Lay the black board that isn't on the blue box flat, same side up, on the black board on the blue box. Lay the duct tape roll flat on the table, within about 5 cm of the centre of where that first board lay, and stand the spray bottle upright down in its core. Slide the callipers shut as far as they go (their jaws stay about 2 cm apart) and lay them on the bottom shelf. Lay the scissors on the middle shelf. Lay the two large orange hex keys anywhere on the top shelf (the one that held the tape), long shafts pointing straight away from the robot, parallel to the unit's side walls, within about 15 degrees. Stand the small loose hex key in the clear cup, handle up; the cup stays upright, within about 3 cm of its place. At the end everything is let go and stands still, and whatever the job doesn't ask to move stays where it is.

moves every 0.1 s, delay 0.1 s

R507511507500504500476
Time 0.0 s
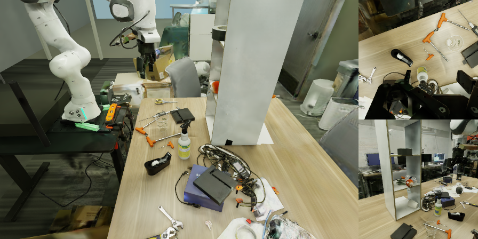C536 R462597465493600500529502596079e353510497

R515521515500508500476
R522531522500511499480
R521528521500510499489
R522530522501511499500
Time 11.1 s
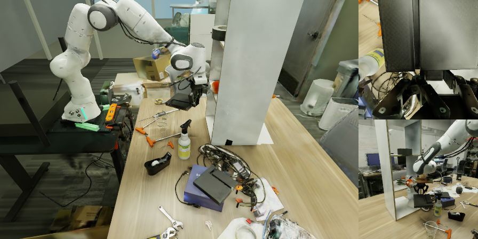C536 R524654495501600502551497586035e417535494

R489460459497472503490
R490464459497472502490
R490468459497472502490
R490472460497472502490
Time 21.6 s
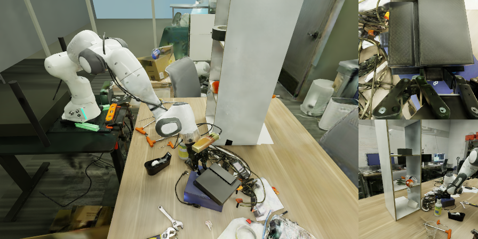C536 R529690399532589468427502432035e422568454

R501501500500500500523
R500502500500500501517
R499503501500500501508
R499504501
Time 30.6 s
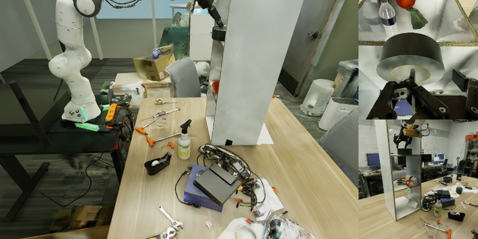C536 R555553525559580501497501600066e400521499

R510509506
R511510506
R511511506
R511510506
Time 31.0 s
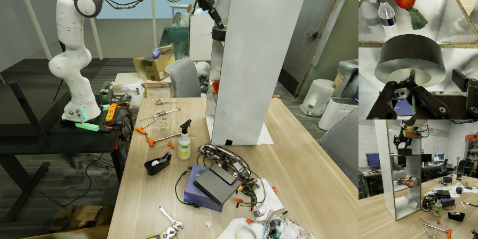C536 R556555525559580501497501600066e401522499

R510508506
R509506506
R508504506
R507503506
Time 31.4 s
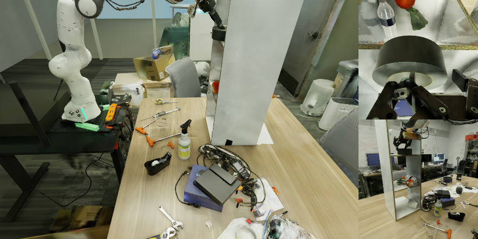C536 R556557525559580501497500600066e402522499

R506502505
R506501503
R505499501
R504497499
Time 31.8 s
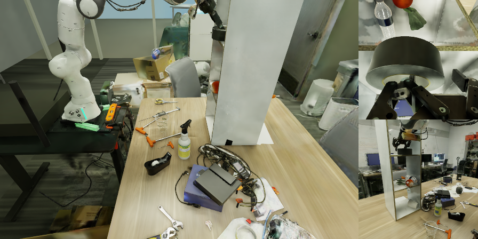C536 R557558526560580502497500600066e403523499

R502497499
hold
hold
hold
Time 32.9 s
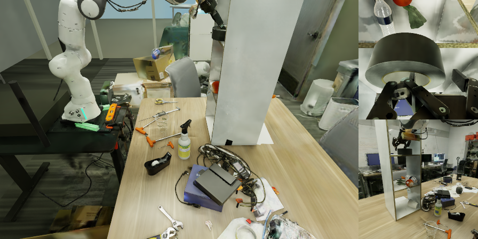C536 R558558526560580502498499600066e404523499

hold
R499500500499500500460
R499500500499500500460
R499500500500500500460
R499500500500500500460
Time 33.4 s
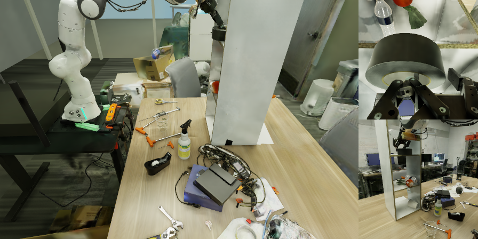C536 R558558526560580501498500600044e404523499

R500500500500500500460
R499500500500500500464
R499500500500500500466
R499500500500500500467
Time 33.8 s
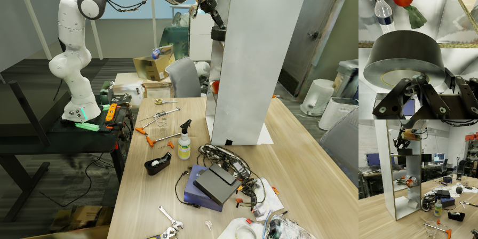C536 R558558526560580501498500600033e404523499

R499500500500500500467
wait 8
R488491500
R476483500
R462482500
R450483499
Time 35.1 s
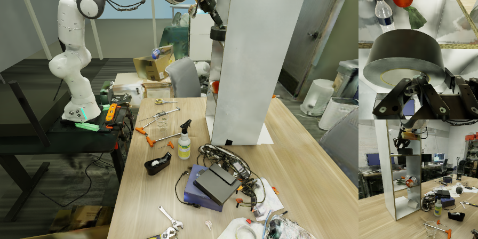C536 R556557527560580501498500600032e401522499

R443486497
R453490496
R453489498499501499490
R454488501499502498490
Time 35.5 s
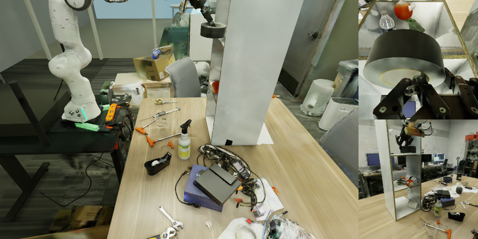C536 R542554526558582500500500600032e388515501

R453487503500503498490
R460489509501510499490
R469493514501517501490
R480510515501521502490
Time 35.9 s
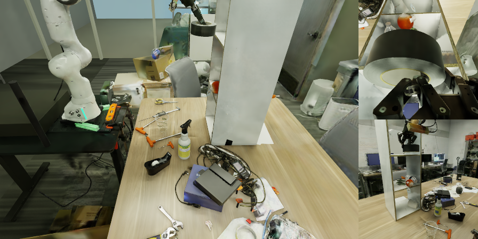C536 R531552528557582497505500600032e379512503

R490525514501522502490
R498529510501519501490
R504535507501516501490
R508537506502515501490
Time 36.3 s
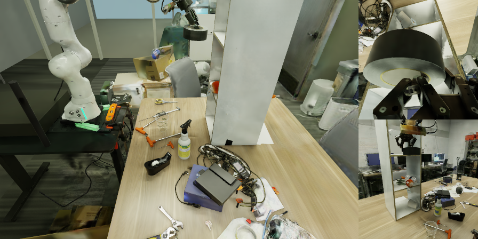C536 R525560531552585486526500597032e377512505

R510540506502514501490
R510529506502510500490
R510530507501509500490
R510531507501510499490
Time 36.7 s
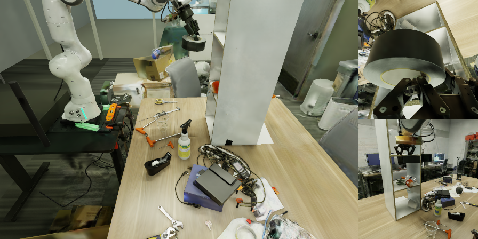C536 R526573532547586480539500592032e382513504

R511536507501511499490
R510528508501508499490
R511530508502507500490
R512531507502508500490
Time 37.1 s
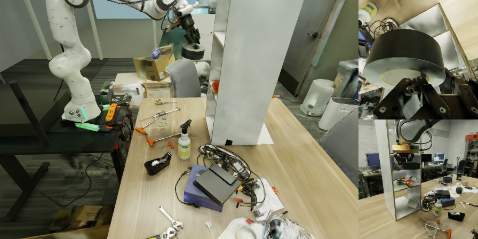C536 R526584532543587476548500588032e387515504

R512536506502509499490
R511528506501507499490
R511531507501507499490
R512533507501507499490
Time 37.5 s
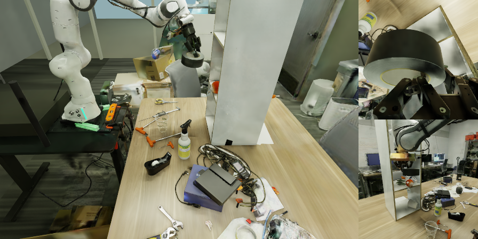C536 R527596533540588473555500583032e393517504

R512538507501509499490
R512529506501507499490
R511531507501507499490
R512532507501507498490
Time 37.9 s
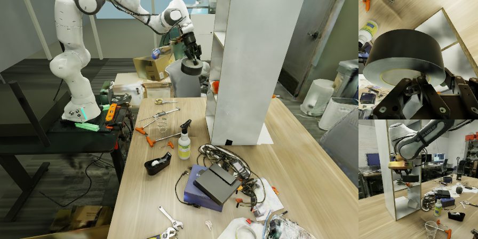C536 R527608533536589470562501579032e398520504

R512537508501509498490
R512528509501506498490
R512531510501507498490e522515509
R513533511501507497490e523517510
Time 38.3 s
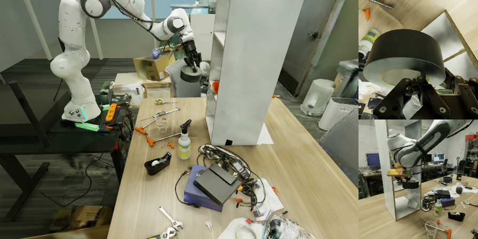C536 R527619533533589467568502573032e403523504

R514537512500508497490
R514529512501506497490
R514532513501506497490
R514534512500507497490
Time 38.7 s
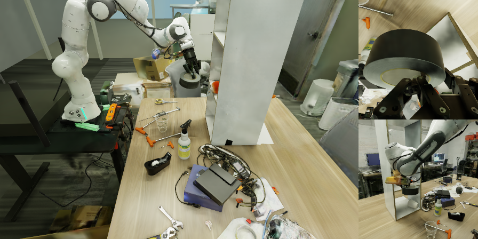C536 R526630535530589464574502567032e408527507

R513538513500508497490
R513530512500506497490
R512533513500507497490
R511534513499507497490
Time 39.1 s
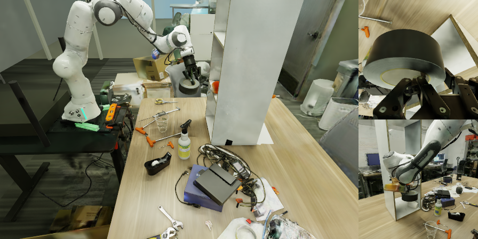C536 R526642536528588462579502562032e413532509

R510539514499508497490
R510531513499506498490
R508533513498507498490
R508535513498508498490
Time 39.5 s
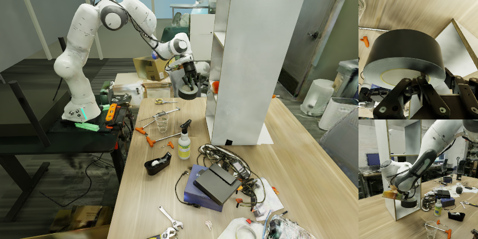C536 R525654539525588459583502555032e419538513

R506539514497509497490
R507531513498507497490
R506534514498507497490
R506536514497507497490
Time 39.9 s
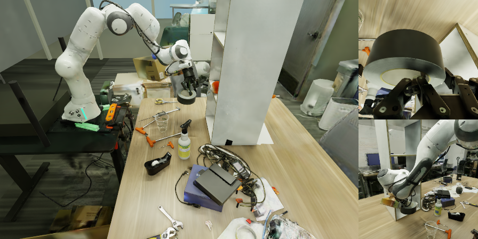C536 R523665541523587455587502548032e423544516

R505540514497508497490
R506532513497507497490
R505534515497507497490e512533523
R504536515497507497490
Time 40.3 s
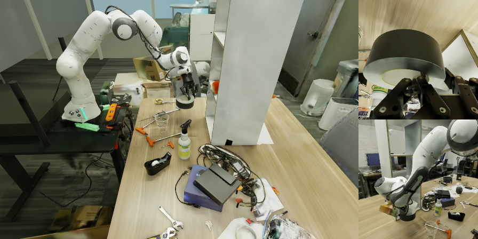C536 R521676543520585452591502542032e426551521

R502540517496508497490
R501533516497507498490
R500536517497507498490
R500538517497508498490
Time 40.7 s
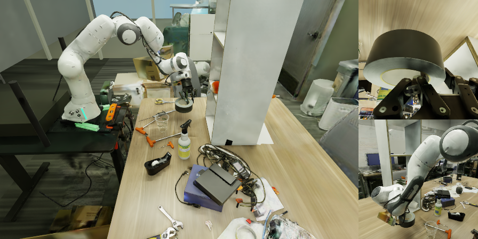C536 R519686546519583447593502536032e428559526

R498542517497509498490
R500534515498507498490
R501534514499506499490
R503531511499505499490
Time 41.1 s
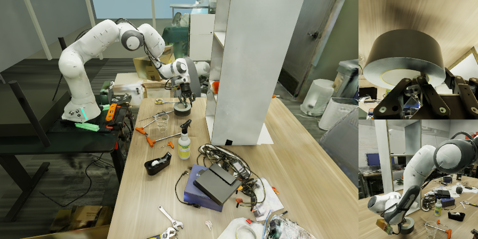C536 R517696549517581444595501531032e430567530

R504529509499504499490
R504527508499504500490
R503524508
R503520508
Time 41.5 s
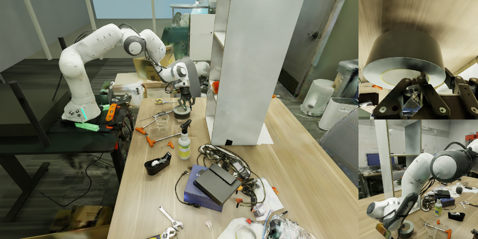C536 R517703550517580442596500528032e431574533

R504517507
R503514507
R503513506
R502513506
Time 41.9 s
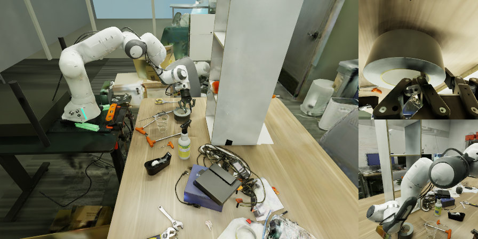C536 R517708550516580442596501528032e431579534

R502513506
R502511506
R502508506
R502505506
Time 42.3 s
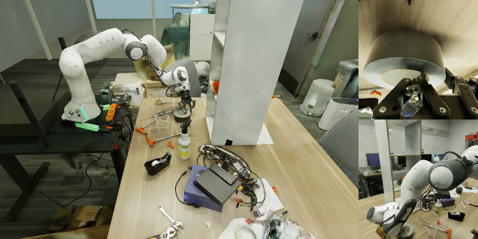C536 R517710550516580442596501527032e431581534

R501505506
R501505505
R501505505
R500505505
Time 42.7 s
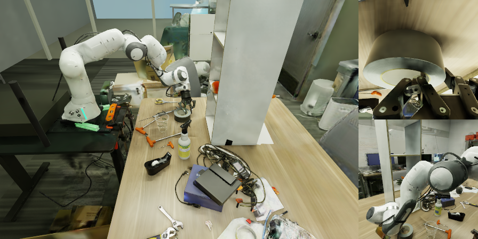C536 R517710551516579441596501526032e431582534

R500505504
R499504503
R499504502
R499504501
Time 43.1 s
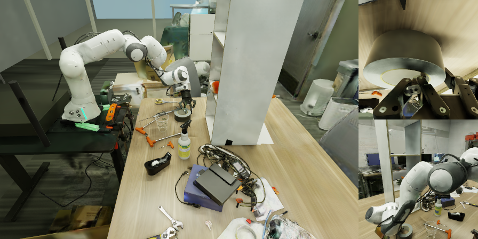C536 R518710551515579441597501526032e431583535

R499504501
R499503501501499500526
R499502501501499500526
R499502501501499500526
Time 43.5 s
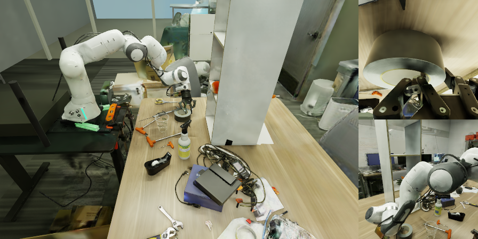C536 R518711551515579441597501526036e431583535

R499500500501499500518
R499475504501499500510
R498450509
R487439513508497503500
